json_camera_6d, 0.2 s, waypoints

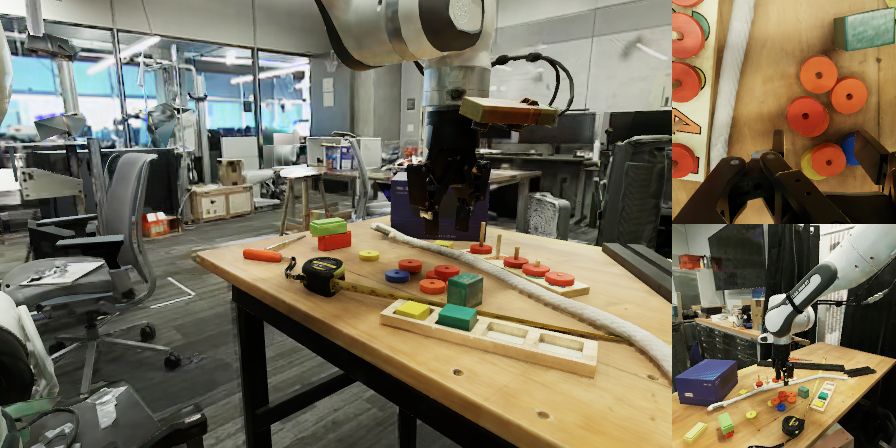R 161 6 616, 1 98 20, -86 11 -49, 52. Camera 220, -1 -98 -21
{"arm": {"position": [0.161, 0.006, 0.616], "rotation": [0.503, 0.172, -0.847, -0.864, 0.107, -0.491], "gripper": 0.052}}

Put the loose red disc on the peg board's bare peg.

{"arm": {"position": [0.164, 0.007, 0.617], "rotation": [0.509, 0.179, -0.842, -0.861, 0.118, -0.495], "gripper": 0.051}}
